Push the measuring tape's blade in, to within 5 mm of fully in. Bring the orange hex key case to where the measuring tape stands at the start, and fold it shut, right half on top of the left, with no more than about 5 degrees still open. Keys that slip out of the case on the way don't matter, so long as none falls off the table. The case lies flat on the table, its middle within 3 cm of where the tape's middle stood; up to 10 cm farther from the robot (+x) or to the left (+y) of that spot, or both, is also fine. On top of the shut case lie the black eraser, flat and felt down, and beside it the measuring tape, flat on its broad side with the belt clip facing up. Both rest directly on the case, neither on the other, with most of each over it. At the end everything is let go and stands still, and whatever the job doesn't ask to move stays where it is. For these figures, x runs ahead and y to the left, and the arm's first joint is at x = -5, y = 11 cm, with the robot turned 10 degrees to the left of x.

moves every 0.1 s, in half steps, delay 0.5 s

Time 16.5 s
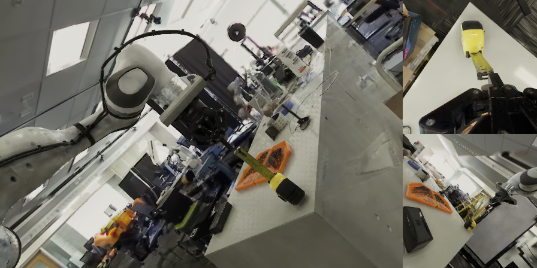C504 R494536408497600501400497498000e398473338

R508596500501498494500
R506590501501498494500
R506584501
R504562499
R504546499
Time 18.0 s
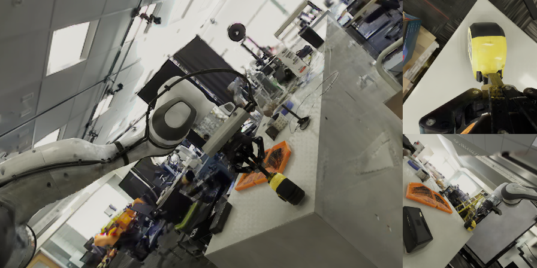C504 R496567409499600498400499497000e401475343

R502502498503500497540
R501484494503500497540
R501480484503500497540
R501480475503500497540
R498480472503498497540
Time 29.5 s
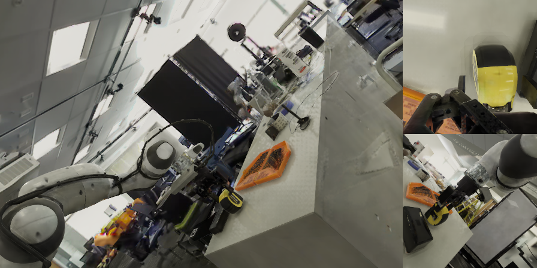C504 R455574463500600500411501546070e396483361

hold
R501498504
R501470504
R500442502
R532420506506500499460
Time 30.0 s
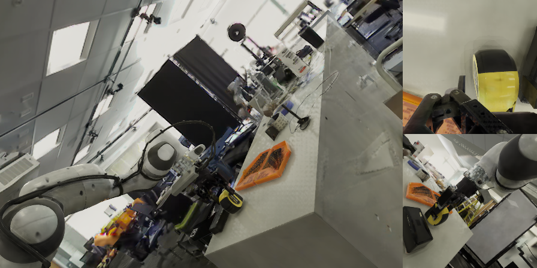C504 R454576462500600498411501546070e396483361

R562406505508498498460
R608418506513496495460
R642436507519492494469
R662478511529486492478
R668512522540484487488
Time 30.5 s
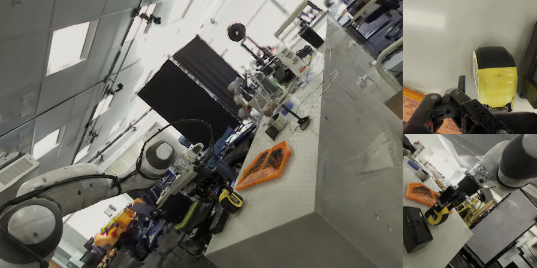C504 R455572463501600500411501546069e396482360

R668548530548482486500
R660572531552480483500
R653580529554480482500
R651580527555480482500
R644572525553480481500
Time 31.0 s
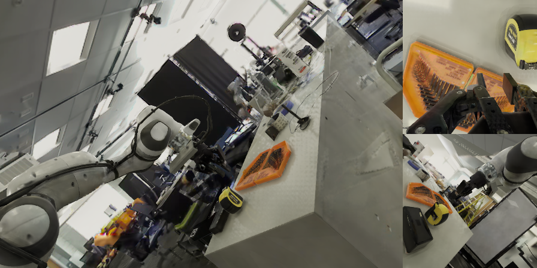C504 R475558463508599513411501545027e400482357

R642566523551482481500
R619552522541484483500
R599538524536488486500
R569518526525490491500
R545506527517494494500
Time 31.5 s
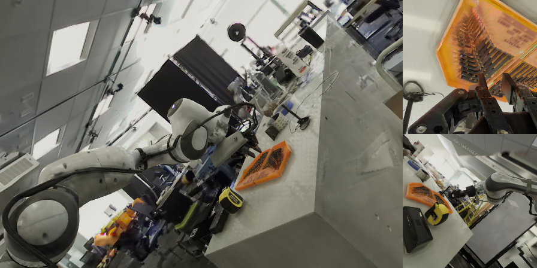C504 R505569467517588545407499536026e411487357

R528498525512494498500
R521494520510496498500
R520496516508496498500
R521500510508498498500
R520504506506498499500
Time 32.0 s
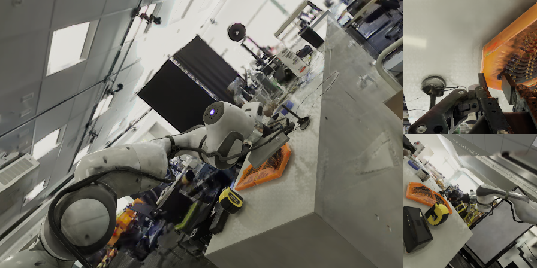C504 R522579467520576562405501530026e424495355

R513506505
R507504505
R501500504
R497498503
R496496501
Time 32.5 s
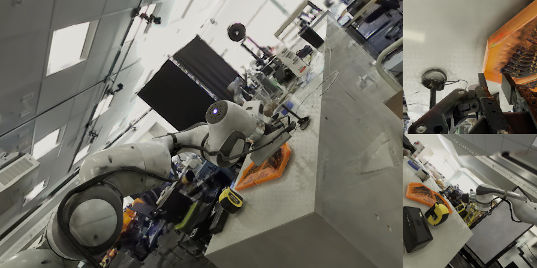C504 R523577470520573565404501529026e425497356

R496498499
R497498497
R497500497
R497500497
R497500497
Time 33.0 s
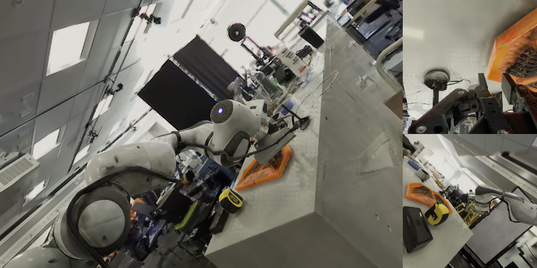C504 R525578470520572566404500528026e427499356

R497500497
R497500497
R497510497
R498520498498498500500
R498520498
R498526500
R500528500
R500528502
R502528502500498500500
R503526503
R503526505
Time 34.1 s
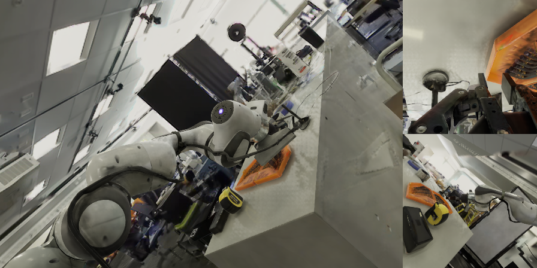C504 R525579470520572566404500528026e427500356

R505520505
R505514505
R507508505
R507504505
R507502505
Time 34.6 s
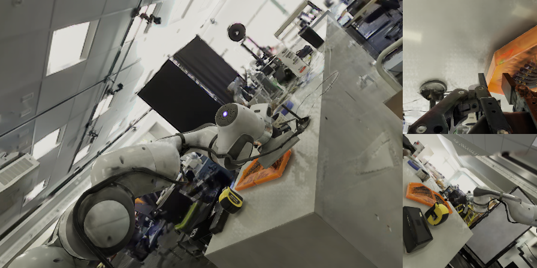C504 R524584470518573565404500527026e428501357

R507502505
R507502503
R507502503
R505502503
R503500503
hold
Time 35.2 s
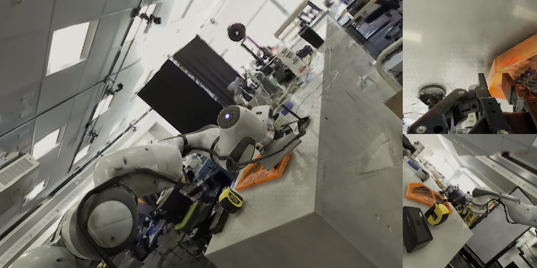C504 R524585470518573566404500527026e429502357

hold
hold
hold
hold
hold
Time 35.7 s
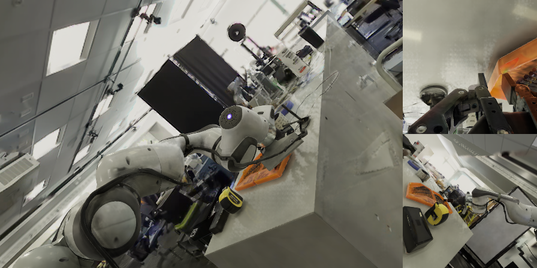C504 R525586471519573566404500527026e429503357

R498500498500498500474
R498500498500498500474
R498500498500500500477
R498500498500500500486
R500502498
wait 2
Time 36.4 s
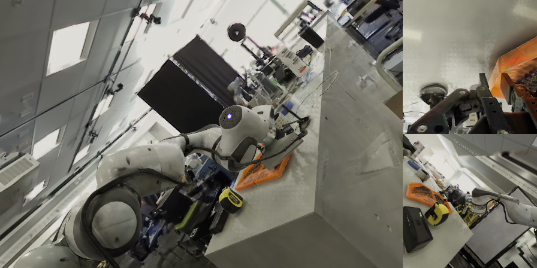C504 R525585471519572566404500527013e429503357

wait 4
R499488496488500492497
R501474496478500482497
R516466470471498478497
R532458446470500476497
R545460421475500481497
R554468399478500484497
R542476407482500492497
R535478403484496493497
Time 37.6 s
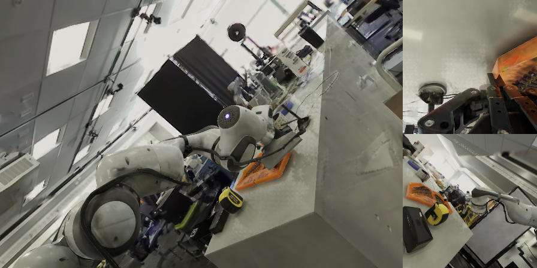C504 R525585471520574564403505525003e429502357

R528480400485494495497
R519482416487494495497
R515482407487492495497
R512482401487492495497
R505484417487492497497
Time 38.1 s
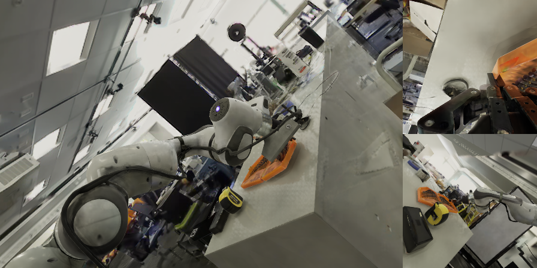C504 R534581460528578556405518524003e427499356

R501484408487490497497
R500482402487490497497
R494484415489490498497
R490484406489490498497
R485482401489490496497
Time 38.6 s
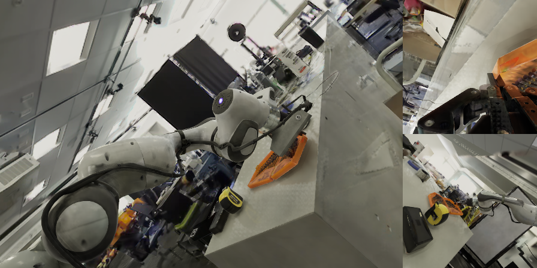C504 R539580448531579554405522522003e427496351

R482484416489490498497
R477484409489490498497
R471482404489490496497
R470484418491492498497
R464482409491492498497
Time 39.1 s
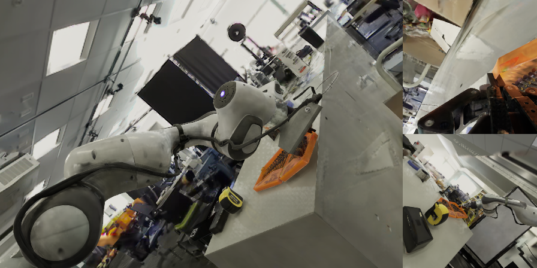C504 R543578435531580552405526518003e427492345

R461482404491492496497
R462484418491492498497
R455476415486492493497
R451472414483492487497
R450460437475492477497
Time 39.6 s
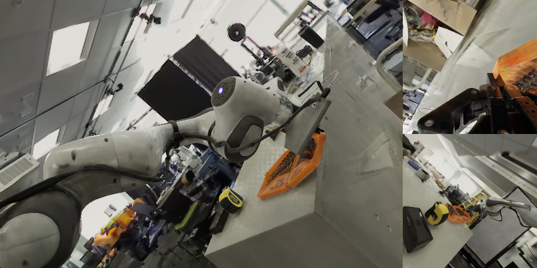C504 R543577421532581549405529514003e424487339

R452450457467496468497
R453444479462498463497
R452444494461500461497
R451446502461502461497
R452450504463504461497
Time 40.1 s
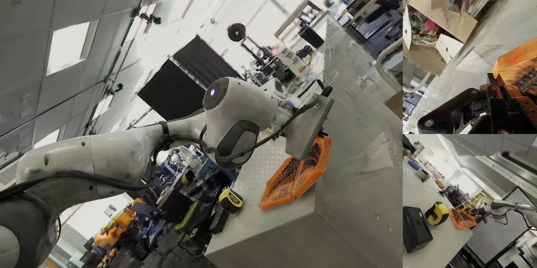C504 R539575409534582546406534509003e418482335

R454458504466504464497
R459468499476506472497
R459470500476506472497
R460472502473506469497
R457470507470508465497
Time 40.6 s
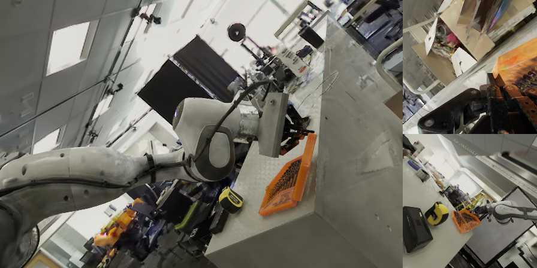C504 R534567408553580529418557494003e408476336

R455472510468510464497
R458474513467510462497
R461478517467510458497
R461480519467508458497
R461486519466508456497
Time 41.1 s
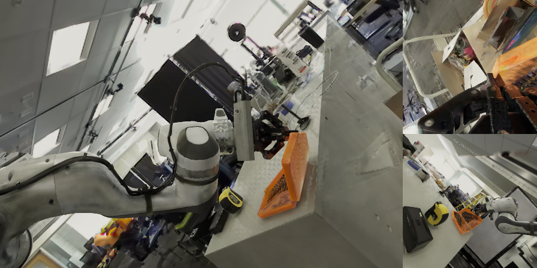C504 R528561413571569514434572479003e401474339

R461488519466508456497
R461494520466506456497
R461498520468506456497
R473500510478506466497
R477502507481504469497
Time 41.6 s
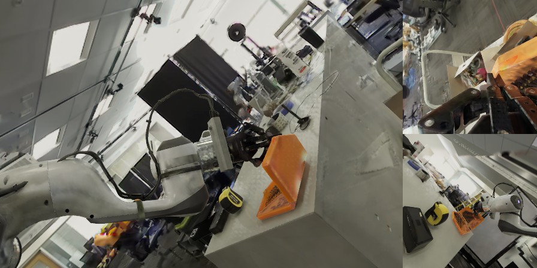C504 R521557418584554501450579464003e395473341

R480504504484504473497
R480504504484504473497
R484504501489504476497
R487504499489504478497
R487506499492504479497
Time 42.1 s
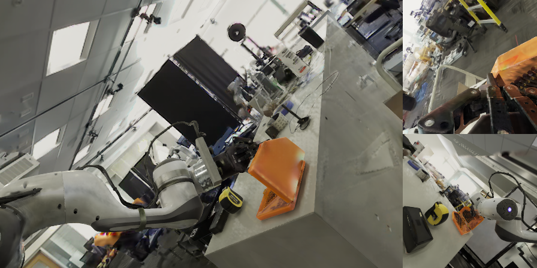C504 R515556423594532491468579447003e392475348

R489506498492502479497
R487506499492502479497
R491506498494502481497
R494504493497502484497
R498502490500502490497
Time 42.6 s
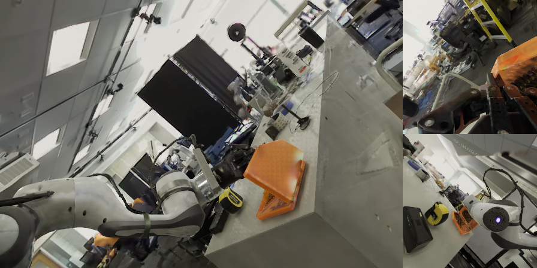C504 R511557426597519488478576438003e391477353

R501502487503504493497
R503500487505504493497
R503500487505504495497
R503500487505502495497
R504500489505502495497
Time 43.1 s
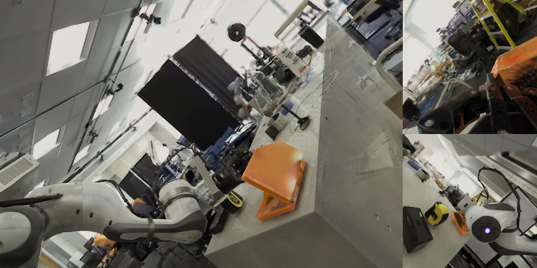C504 R509558428599510487484572433003e390479357

R502500489
R502500491
R503500493
R503500493
R501500494
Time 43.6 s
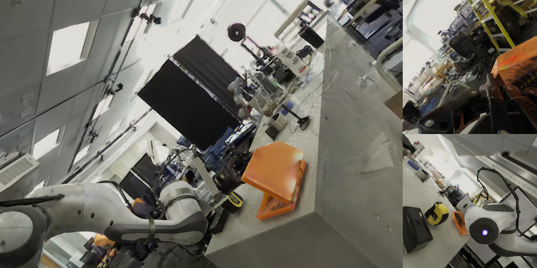C504 R509558428599509487485573433003e390479358

R501500494
R501500494
R501500496
R501500496
hold
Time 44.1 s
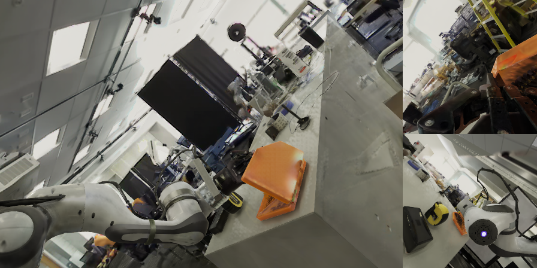C504 R509558427599507486485574434003e390479358

hold
hold
hold
hold
R501498504500500502517
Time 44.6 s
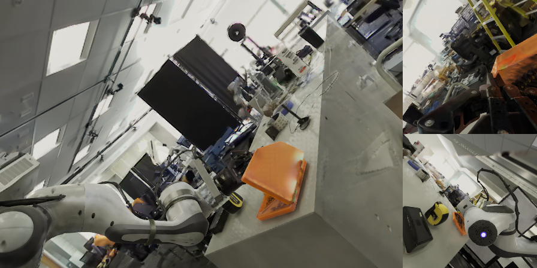C504 R509558427599507486486574435003e390479358

R501494506500500502517
R501490512503500503532
R499482525505502505522
R488478539519506512524
R477480546529510520514
R468486550536512527510
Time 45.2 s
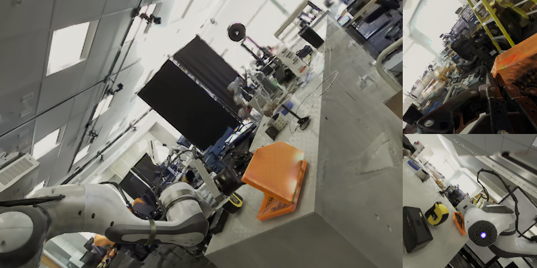C504 R509558425599507486485574434013e390479358

R463486555541512528505
R460488553545512529500
R461492549545512529500
R464498544545514529500
R469502539545514529500
